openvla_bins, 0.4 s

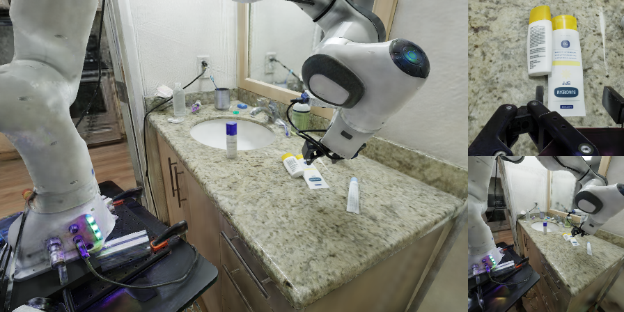R 229 11 673, -7 44 89, 99 -5 11, 65. Camera 388, 0 -90 -44

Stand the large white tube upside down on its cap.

131 154 155 128 128 128 191
